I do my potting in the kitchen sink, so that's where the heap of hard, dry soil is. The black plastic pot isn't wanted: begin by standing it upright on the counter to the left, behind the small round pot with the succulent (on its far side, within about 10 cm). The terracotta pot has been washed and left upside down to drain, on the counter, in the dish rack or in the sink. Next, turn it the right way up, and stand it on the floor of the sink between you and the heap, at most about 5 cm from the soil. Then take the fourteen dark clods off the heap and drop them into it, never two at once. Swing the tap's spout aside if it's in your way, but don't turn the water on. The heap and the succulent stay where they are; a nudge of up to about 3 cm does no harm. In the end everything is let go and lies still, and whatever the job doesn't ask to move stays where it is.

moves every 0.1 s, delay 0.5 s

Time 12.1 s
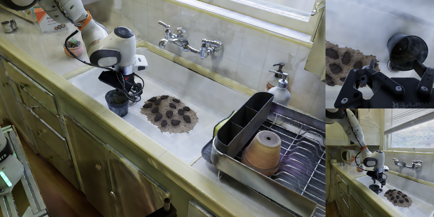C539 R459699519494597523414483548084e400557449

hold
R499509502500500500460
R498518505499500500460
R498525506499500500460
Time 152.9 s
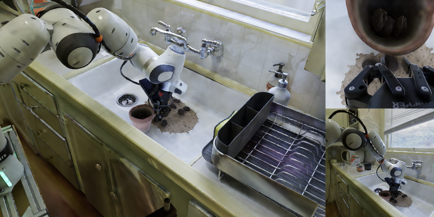C539 R492725512476597500456489589041e433594447

R502502499499502497460
R499501498499501498460
R498500499499501498461
R496500503500500499469
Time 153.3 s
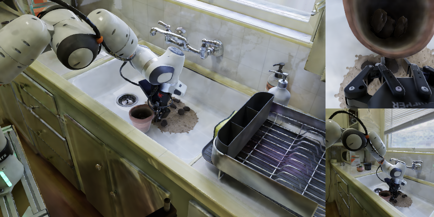C539 R491726512476597500456489589041e433594448

R496500503500500499470
R496500502501500500470
R496500502
R497500501
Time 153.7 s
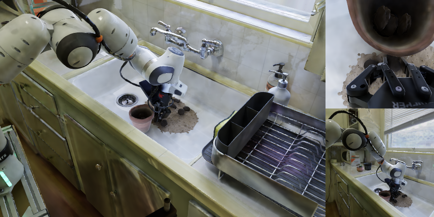C539 R493726512479598499457491590031e432594448

R498500501
R498500501
R498500501
R498500500
